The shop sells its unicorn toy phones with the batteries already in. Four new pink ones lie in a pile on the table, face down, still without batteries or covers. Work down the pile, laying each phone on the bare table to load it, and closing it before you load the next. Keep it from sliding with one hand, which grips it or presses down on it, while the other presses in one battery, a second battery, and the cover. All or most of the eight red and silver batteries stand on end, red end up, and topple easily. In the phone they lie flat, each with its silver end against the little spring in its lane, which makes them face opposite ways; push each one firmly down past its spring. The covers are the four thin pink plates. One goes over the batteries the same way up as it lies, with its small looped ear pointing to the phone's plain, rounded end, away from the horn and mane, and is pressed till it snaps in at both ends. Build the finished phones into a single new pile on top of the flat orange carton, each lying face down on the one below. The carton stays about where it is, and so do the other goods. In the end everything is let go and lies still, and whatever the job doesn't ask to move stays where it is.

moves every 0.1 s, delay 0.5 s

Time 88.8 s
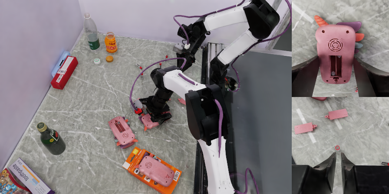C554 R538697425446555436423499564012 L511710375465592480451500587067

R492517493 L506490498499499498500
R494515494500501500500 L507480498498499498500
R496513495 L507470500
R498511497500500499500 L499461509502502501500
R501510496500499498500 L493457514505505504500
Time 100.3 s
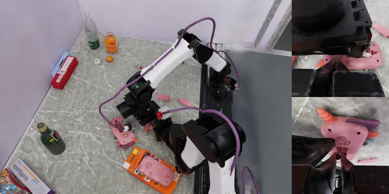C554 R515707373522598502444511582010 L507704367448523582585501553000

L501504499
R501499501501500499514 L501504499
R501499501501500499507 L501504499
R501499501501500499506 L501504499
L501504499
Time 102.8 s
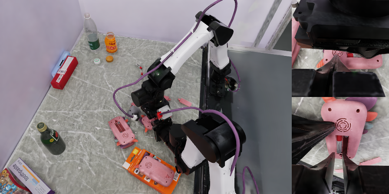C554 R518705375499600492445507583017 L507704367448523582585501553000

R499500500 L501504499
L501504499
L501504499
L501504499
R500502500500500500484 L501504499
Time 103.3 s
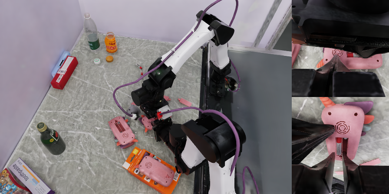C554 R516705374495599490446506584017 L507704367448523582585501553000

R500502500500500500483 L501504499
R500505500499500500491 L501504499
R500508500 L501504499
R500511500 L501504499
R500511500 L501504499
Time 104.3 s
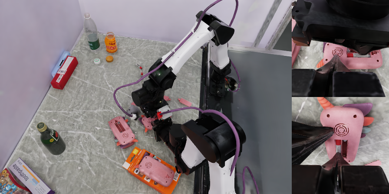C554 R516706374494599490447506584000 L507704367448523582585501553000

R505515504502499497500 L501504499
R504512503502500497500 L501504499
R504512503502500497500 L501504499
R504512503502500497500 L501504499
R504512503502500497500 L501504499
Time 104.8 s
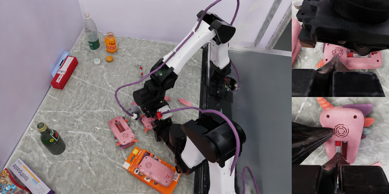C554 R516708375492599488447506584000 L507704367448523582585501553000

R504512503502500497500 L501504499
R504512503502500497500 L501504499
R504511503502500497500 L501504499
R504511503502500497500 L501504499
R504511503502500497500 L501504499
R504511503502500497500 L501504499
R504511503502500497500 L501504499
R504511503502500497500 L501504499
R504511503502500497500 L501504499
R504511503502500497500 L501504499
R507507505503500496500 L501504499
R510503507504500494500 L501504499
R511493508504499494500 L501504499
R512482509504499493500 L501504499
R509475513505497494500 L501504499
R504469515504495495500 L501504499
R494468529505491495500 L501504499
R488469544507488493500 L501504499
R479471563509488491500 L501504499
R475474574511487489500 L501504499
R474480579512487488500 L501504499
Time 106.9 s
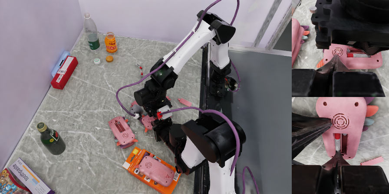C554 R520706377498600492446505584000 L507704367448523582585501553000

R475483579512486488500 L501504499
R476485578511487489500 L501504499
R475486577510488490500 L501504499
R476490568508490492500 L501504499
R478494560507492493500 L501504499
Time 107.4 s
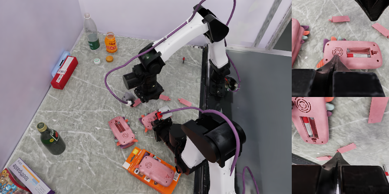C554 R511699394504600499441503580000 L507704367448523582585501553000

R485498543506494495500 L501504499
R490501529504495496500 L501504499
R496499517502497497500 L501504499
R497497511501498498500 L501504499
R497493508 L501504499
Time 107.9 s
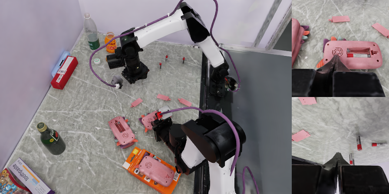C554 R499698422513599511436500576000 L507704367448523582585501553000

R497491507 L501504499
R498491505 L501504499
R498491505 L501504499
R498491505 L501504499
R498491505 L501504499
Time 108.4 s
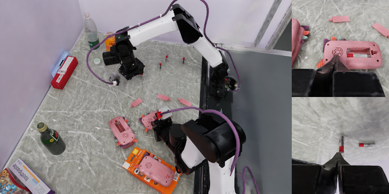C554 R496702431516597515434500575000 L507704367448523582585501553000

R500492505 L501504499
R503495504 L501504499
R504497502 L501504499
R502498500 L501504499
L501504499
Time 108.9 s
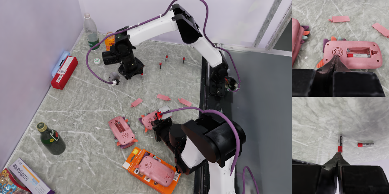C554 R495701432515598515433499575000 L507704367448523582585501553000

L501504499
L501504499
L501504499
R497503499500500501532 L501504499
R495506499500500502532 L501504499
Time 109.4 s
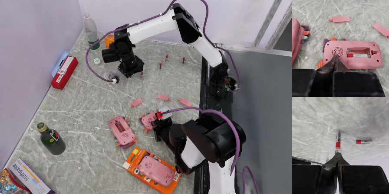C554 R495700433517597516433500574000 L507704367448523582585501553000

R496512499500500502526 L501504499
R496518499 L501504499
R498521500 L501504499
R502522500500499499500 L501504499
R503518500 L501504499
R503514500 L501504499
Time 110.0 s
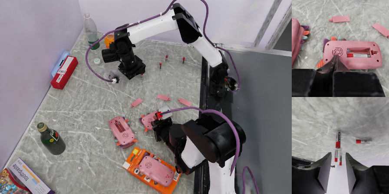C554 R495699433517597516433500574031 L507704367448523582585501553000

R503511500 L501504499
R502509500 L501504499
R501507500 L501504499
R501506500 L501504499
R502506500 L501504499
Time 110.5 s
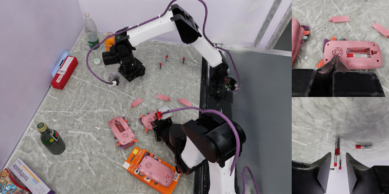C554 R495704433516597516433499574031 L507704367448523582585501553000

R502506500 L501504499
R501505500 L501504499
R499502500 L501504499
L501504499
L501504499
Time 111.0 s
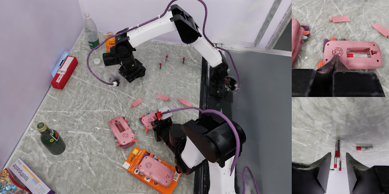C554 R495705433516597516432499574031 L507704367448523582585501553000

L501504499
L501504499
L501504499
R501499500500501499469 L501504499
R501499499500500499469 L501504499
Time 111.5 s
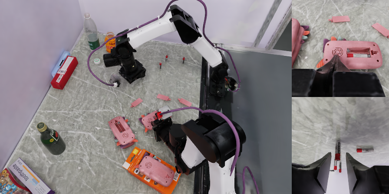C554 R495706433516597516432499574031 L507704367448523582585501553000

R501499499500500499480 L501504499
R501499499500501499491 L501504499
R501499499500501499491 L501504499
R501499499500501499491 L501504499
R502493499 L501504499
R503488498500501498491 L501504499
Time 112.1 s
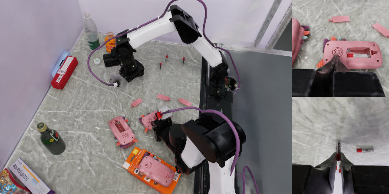C554 R495706433516597516432499574010 L507704367448523582585501553000

R496485490497502503491 L501504499
R489484481494503509491 L500504499
R487484463484505521491 L501504499
R485481447475506532491 L501504499
R491474435470507539491 L501504499
R490467429469507543491 L500504499
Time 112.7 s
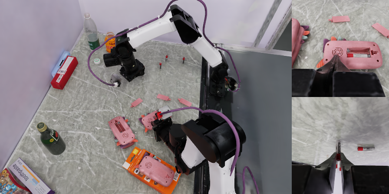C554 R496705433517597516432500574010 L507704367448523582585501553000

R491470430469508541491 L501504499
R492476433470508539491 L501504499
R493479434472508536491 L501504499
R494478434473508536491 L501504499
R493475434474508536491 L501504499
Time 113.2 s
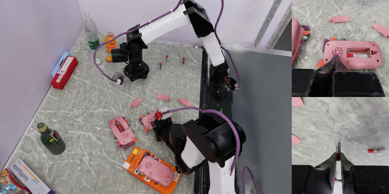C554 R499701422499600500437499577010 L507704367448523582585501553000

R494473435474507535491 L501504499
R493473441474507534491 L501504499
R493474448475507533491 L501504499
R494482457479506528491 L501504499
R494486462482504524491 L501504499
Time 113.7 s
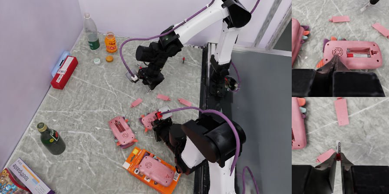C554 R506697402463590478443497582010 L507704367448523582585501553000

R493490470486503519491 L501504499
R494493477488502516491 L501504499
R495495484491502511491 L501504499
R497498489494501508491 L501504499
R495494491494501507491 L501504499
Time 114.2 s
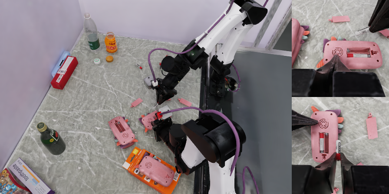C554 R513698384441572463446498584009 L507704367448523582585501553000

R494491492494500507491 L501504499
R493490492494500506491 L501504499
R493490493495500506491 L501504499
R493490493495500506491 L501504499
R493490493495500506491 L501504499
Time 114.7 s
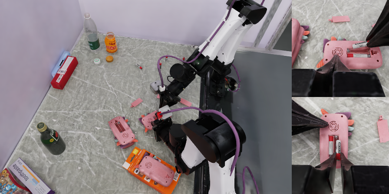C554 R515702379435565460446498584009 L507704367448523582585501553000

R494490493495500505491 L501504499
R495491494496500505491 L501504499
R495492495497500504491 L501504499
R497495496498500503491 L501504499
R498497498 L501504499
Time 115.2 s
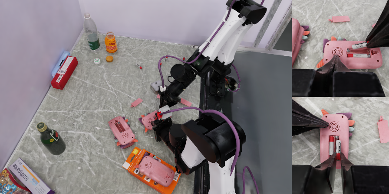C554 R515701379434564460446498584009 L507704367448523582585501553000

L501504499
L501504499
L501504499
L501504499
R500501500 L501504499
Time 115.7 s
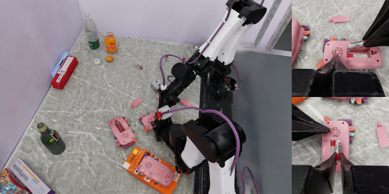C554 R514699377432559457446499584009 L507704367448523582585501553000

R499501499499501500491 L501504499
R500504498 L501504499
R500507498 L501504499
R501509499 L501504499
R500508500 L501504499
R499505500500500500491 L501504499
R499503499 L501504499
R499502499 L501504499
